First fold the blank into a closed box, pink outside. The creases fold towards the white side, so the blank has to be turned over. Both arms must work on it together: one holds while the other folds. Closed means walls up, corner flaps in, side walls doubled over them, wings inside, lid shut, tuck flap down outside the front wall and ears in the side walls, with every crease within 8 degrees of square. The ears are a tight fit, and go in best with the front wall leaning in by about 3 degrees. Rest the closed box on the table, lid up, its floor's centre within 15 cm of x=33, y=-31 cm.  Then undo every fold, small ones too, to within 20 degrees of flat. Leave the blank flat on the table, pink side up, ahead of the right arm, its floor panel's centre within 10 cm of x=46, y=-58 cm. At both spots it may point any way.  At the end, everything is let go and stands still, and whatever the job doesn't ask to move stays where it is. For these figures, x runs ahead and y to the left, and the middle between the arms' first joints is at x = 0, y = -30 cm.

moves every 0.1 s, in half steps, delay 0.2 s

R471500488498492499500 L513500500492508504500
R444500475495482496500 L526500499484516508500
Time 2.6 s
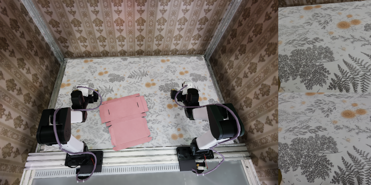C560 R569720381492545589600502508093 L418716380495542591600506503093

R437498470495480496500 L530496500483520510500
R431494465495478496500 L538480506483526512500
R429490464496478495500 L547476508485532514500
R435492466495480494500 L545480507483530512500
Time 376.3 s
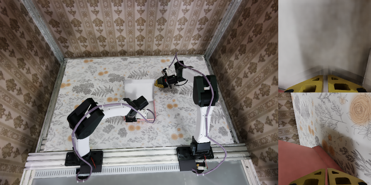C560 R523717388410544496544590498000 L488735344495596528501528404000

R494468481501500508500 L506514509
R496462469502500507500 L505514506
R494454465504498508500 L505514506
R494444458507498508500 L505512506
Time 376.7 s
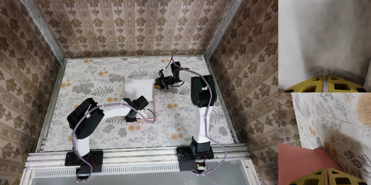C560 R522717386410544496544590496000 L488735345496596529501529404000

R493440450507498508500 L505512506
R493442437504498508500 L505514506
R493444437504496508500 L505514506
R492454441505496506500 L505512506
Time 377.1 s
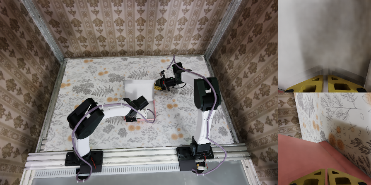C560 R523712380410543498543590496000 L488735345496596529501529404000

R489464444504496508500 L505512506
R488472446502496507500 L505514506
R485478461502494507500 L505514506
R485480466504494505500 L505514506
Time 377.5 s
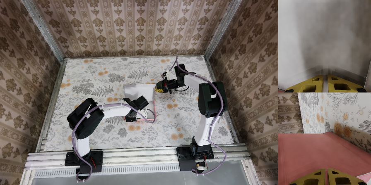C560 R524708373410543499543590496000 L488735345496596529501529404000

R484482468504494505500 L504514505
R486482462504494505500 L502514504
R485482464504494505500 L503514502
R487482465504494505500 L503514502
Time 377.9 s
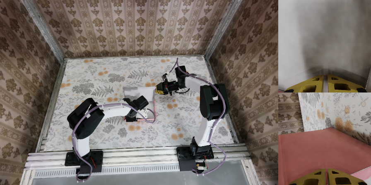C560 R524707370410543499543590496000 L489735345497596529501529404000

R488484466504494505500 L500514503
R487486470504496505500 L500514503
R487486475504496505500 L500514503
R487486480504496505500 L503514502
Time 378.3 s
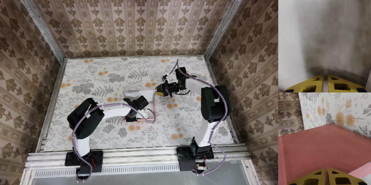C560 R524707367410543498543590496000 L489735345497596529501529404000

R488486483505494506500 L500514503
R489486484504494505500 L500514503
R488486483504494505500 L500514503
R489486484504496505500 L502514501
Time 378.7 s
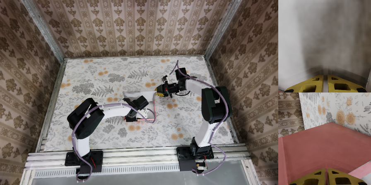C560 R524706366410543499543590496000 L489735345497596529501529404000

R491488488504496505500 L502514501
R496492495 L500514503
L500514503
L500514503
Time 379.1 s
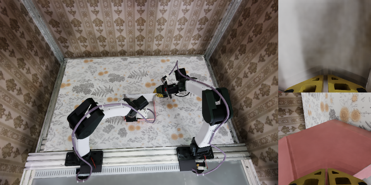C560 R523705364409541498541591499000 L489735345497596529501529404000

L502514504
L500514503
L502514504
L500496503
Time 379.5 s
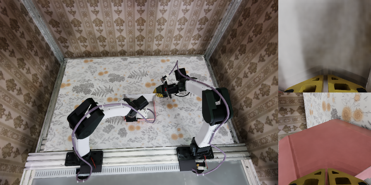C560 R522704364409540497540591499000 L489735345497596529501529404000

L499478502
L500440490
L500404477
L485400456
L473408439
L463436437
L451464435498494503500
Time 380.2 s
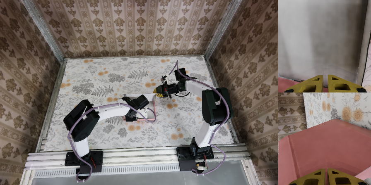C560 R522704364409540497540591499000 L489725342500595531500531405000

L452478444496494505500
L459476451499494504500
L465472461502494501500
L471472468502494501500
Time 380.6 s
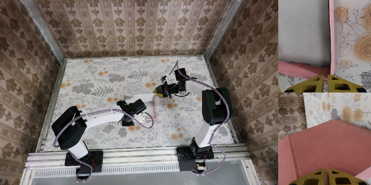C560 R522704364409540497540591499000 L484723333498596529499529404000

L472474474502494501500
L474478481502494501500
L474482485504486488500
L474484488509480474500
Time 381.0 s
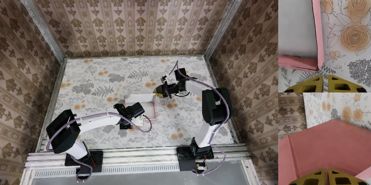C560 R522704364409540497540591499000 L482722329499596529499529404000

L478486489512476461500
L492482497515474451500
L507478508511478458514
L515476514510484470507
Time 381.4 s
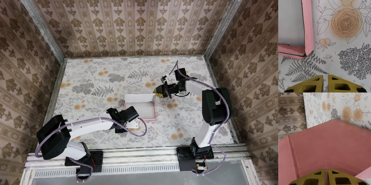C560 R522704364409540497540591499000 L476724325506595531508531405000

L521476516507488480500
L514480511506492485500
L508482509504492488500
L505482506503494490500
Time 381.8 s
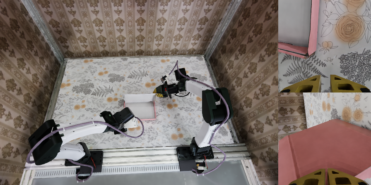C560 R522704364409540497540591499000 L477723326512593534515532407005

L504484505503494492500
L502488504502496494500
L502492504502498497505
L500496503
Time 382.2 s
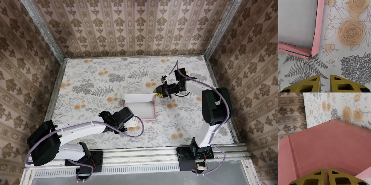C560 R522704364409540497540591499000 L478721326515592535518533407005

hold
hold
hold
hold
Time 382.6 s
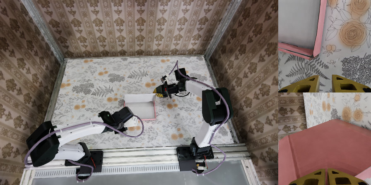C560 R522704364409540497540591499000 L478721326516592536519533407009

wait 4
L524516505510502510500
L544530511522506521500
L562544517531506531500
L572542527539506532500
L577528541547504528500
L579522545549502527500
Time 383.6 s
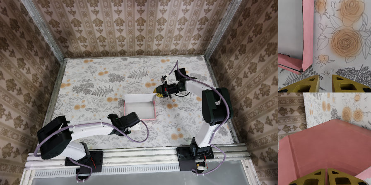C560 R522704364409540497540591499000 L484729325505591542508541409009

L556514542538500519500
L528506539527498511500
R495508484499498492500 L505500536518496506492
R490512467499498484500 L501502531512498507492
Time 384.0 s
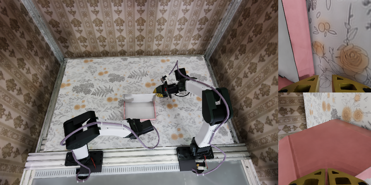C560 R522704364409540497540591499000 L494733330499583556500556417009

R491512466499498484500 L499506524510498507500
R494514458500500477500 L498508519507500510500
R501514456499502474500 L499508512507502510500
R504514455499502474500 L497508510506502512500
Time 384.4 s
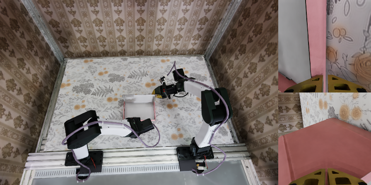C560 R520706362411545496545589501000 L495732332500581558503558419000

R505512461498502479500 L497506510507502510500
R505514464496504479500 L497506510507502510500
R507514465496504479500 L498504509506502509500
R507514465496504479500 L502500507504500505500
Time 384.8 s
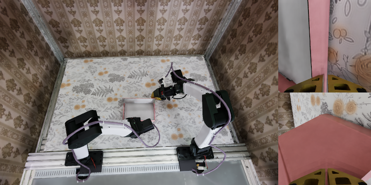C560 R520708359415552496552585503000 L494733332499581559502559419000

R507514465496504479500 L504498505
R508514463496506479500
R507512468493506482500
R511508473495506486500 L497502498
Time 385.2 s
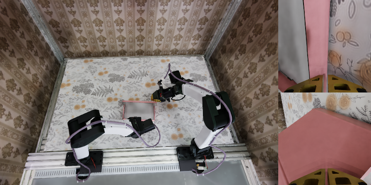C560 R519710356420560496560580504000 L495733334497580561500561420000

R510504480494506491500 L497502498
R510502480495506494500 L497502498
R509500482495506494500 L497502498
R509500482495504494500 L497502498
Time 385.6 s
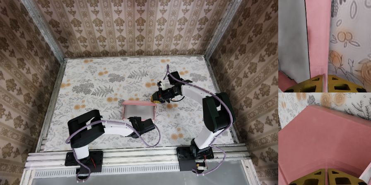C560 R519711355422562496562578504000 L495733334497579561500561421000

R506498485496504495500 L497502498
R503500490
R502502494
R500502497
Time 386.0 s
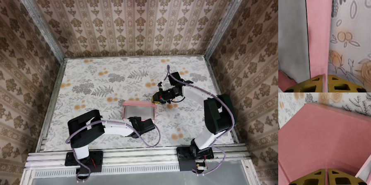C560 R520710353423564497564577501000 L495733334497579561500561421000

hold
L500486477
L501472456
L472466454
